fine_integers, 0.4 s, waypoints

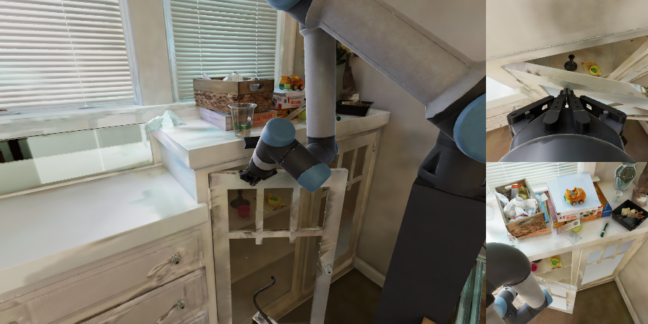R 495 122 259, 56 -32 -77, -49 -87 0, 1. Camera -3 688 637, 64 -67 -38, -72 -70 0
49518,12245,25948,27066,-7099,9772,114

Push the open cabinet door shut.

51413,10290,25947,27430,-6278,9942,5
